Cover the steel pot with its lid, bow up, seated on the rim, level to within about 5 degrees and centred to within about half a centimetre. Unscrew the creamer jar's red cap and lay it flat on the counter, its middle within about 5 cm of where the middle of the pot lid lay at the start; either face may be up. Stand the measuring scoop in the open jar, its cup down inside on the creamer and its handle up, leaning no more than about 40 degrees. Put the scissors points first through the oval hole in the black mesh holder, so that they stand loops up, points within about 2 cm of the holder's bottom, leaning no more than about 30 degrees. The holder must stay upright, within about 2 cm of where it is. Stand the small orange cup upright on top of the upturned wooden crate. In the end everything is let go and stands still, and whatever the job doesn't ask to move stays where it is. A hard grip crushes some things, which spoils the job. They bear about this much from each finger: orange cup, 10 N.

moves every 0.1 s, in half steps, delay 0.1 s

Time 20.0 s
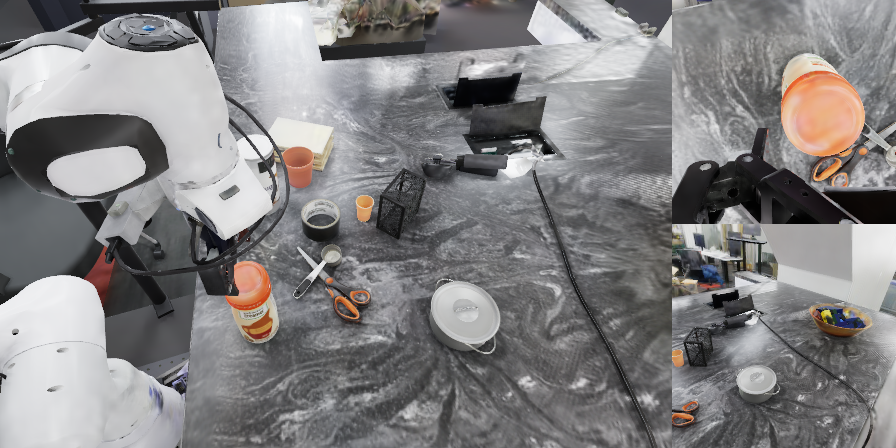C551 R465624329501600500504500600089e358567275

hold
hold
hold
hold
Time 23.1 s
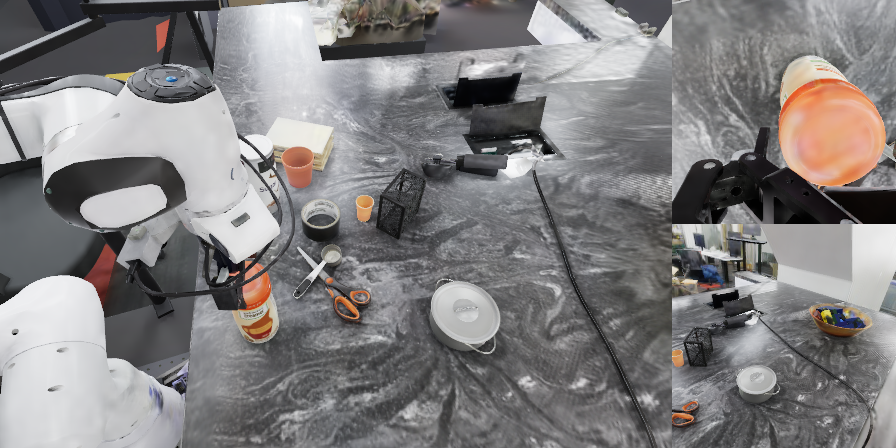C551 R466635329501600500504500600081e358568274

R494512495500500503460
R490516493500500503460
R488520491500500503460
R488520491500488503460
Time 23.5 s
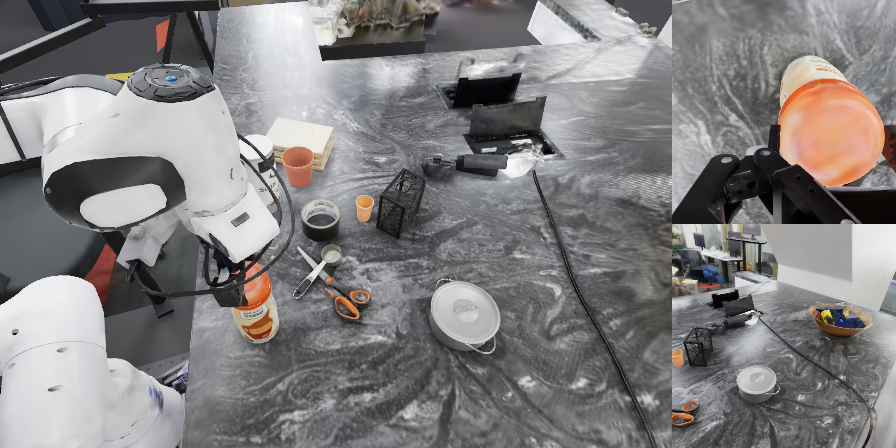C551 R466635329501600500504500600073e358568274

R488520491500478503490
R488520491500456503490
R490520490500438503490
R492520489498418501490
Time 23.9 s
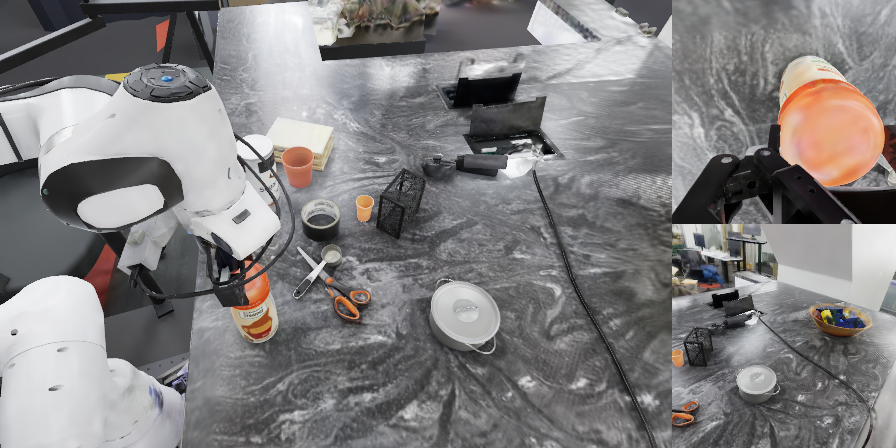C551 R465635330501600501491500600073e358568273

R493520488498406501490
R496520488498398501490
R496520488497396502490
R497518490497394502490
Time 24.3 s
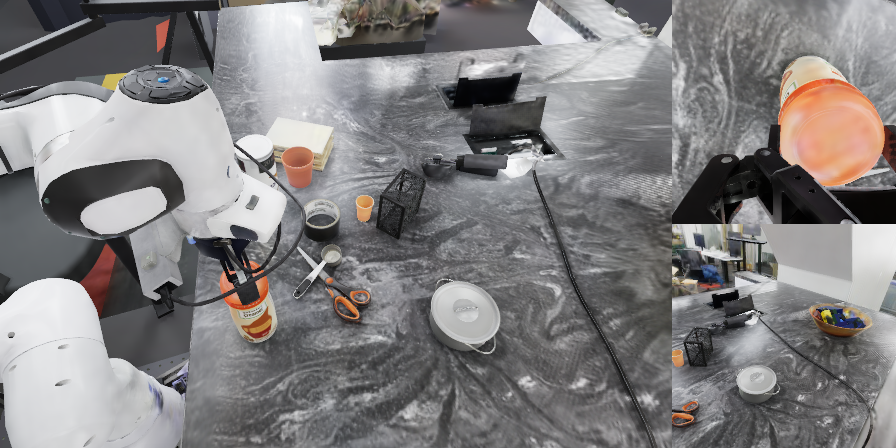C551 R465635330501600501448500585073e362568264

R499516488497394502490
R500514490497394502490
R501510492496394501490
R501508492496396501490
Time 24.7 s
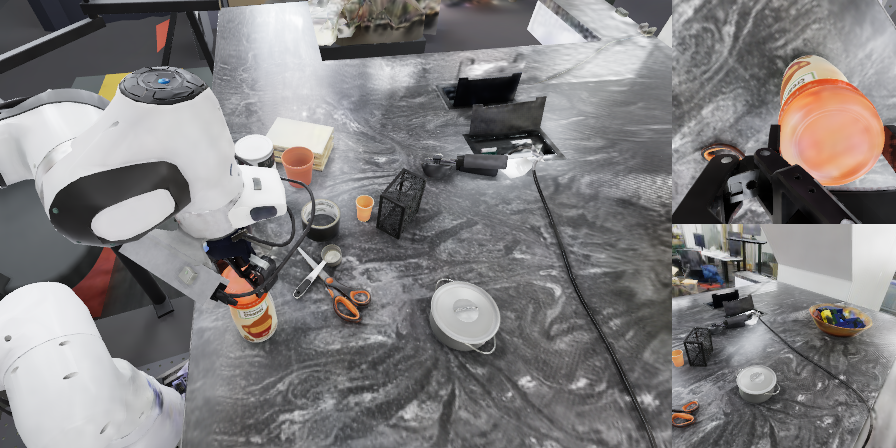C551 R465635330501600502412500547073e369569255

R504506492496398501490
R504504489494416502490
R503504488494432502490
R504486485494458502490
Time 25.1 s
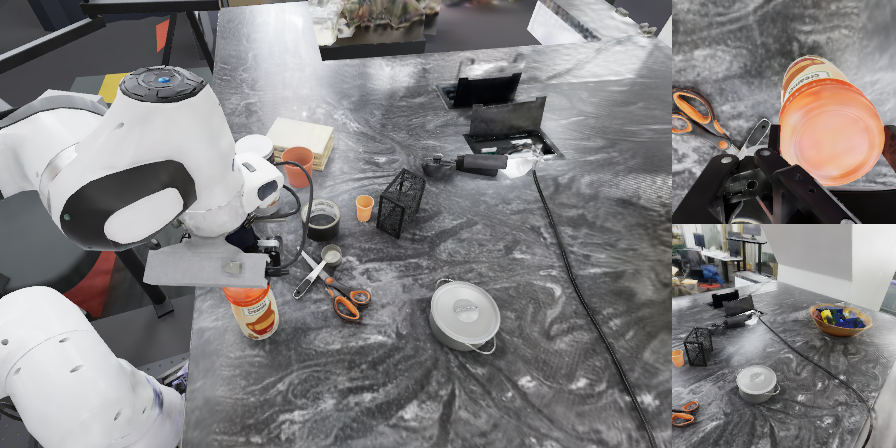C551 R465635331501600503400501501073e375570248

R505470484494476502490
R505452484494488502490
R508436484496494501490
R508440484496496501490
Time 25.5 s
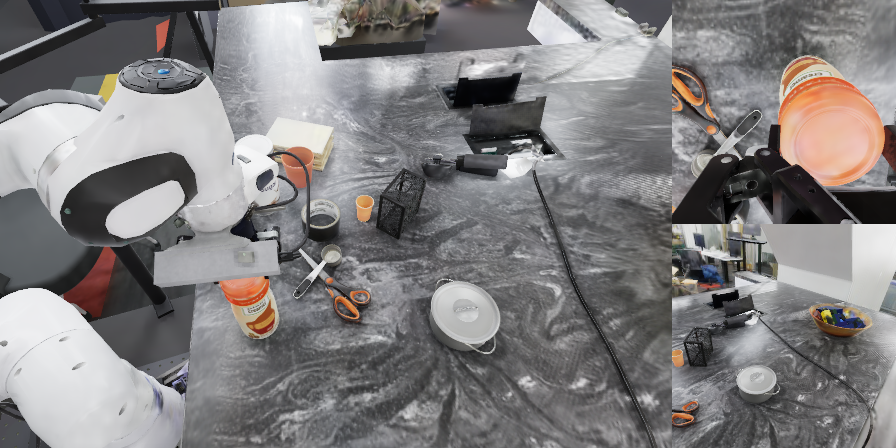C551 R465633331501600502401501488073e378570246

R508448487
R505464486494498502490
R503476488494498502490
R503484488494498502490
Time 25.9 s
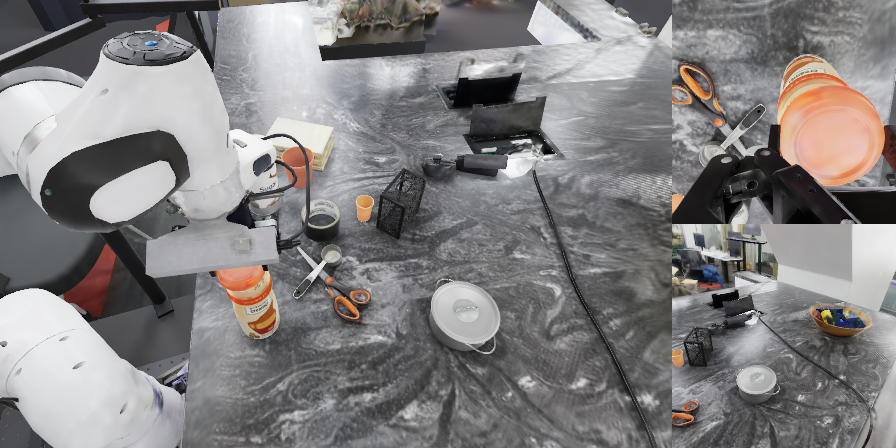C551 R465627331501600503401502487073e378570246

R504488489494498502490
R504488489494498502490
R504488489494498502490
R506490491
